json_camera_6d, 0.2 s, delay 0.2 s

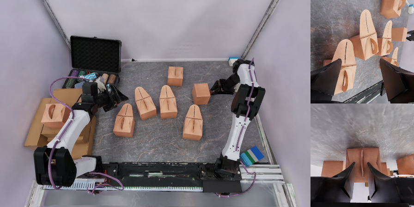R 351 -69 1059, -33 49 81, 1 86 -51, 26. L -182 -11 914, 46 -26 85, 74 -42 -53, 84. Camera 952, -2 -50 -87
{"right": {"position": [0.351, -0.069, 1.059], "rotation": [0.944, 0.156, 0.290, 0.015, 0.860, -0.510], "gripper": 0.026}, "left": {"position": [-0.182, -0.011, 0.914], "rotation": [-0.488, -0.873, 0.000, 0.742, -0.415, -0.527], "gripper": 0.084}}

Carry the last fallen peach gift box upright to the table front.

{"right": {"position": [0.346, -0.059, 1.072], "rotation": [0.946, 0.130, 0.295, 0.042, 0.857, -0.514], "gripper": 0.000}, "left": {"position": [-0.182, -0.011, 0.914], "rotation": [-0.488, -0.873, 0.002, 0.741, -0.415, -0.528], "gripper": 0.084}}
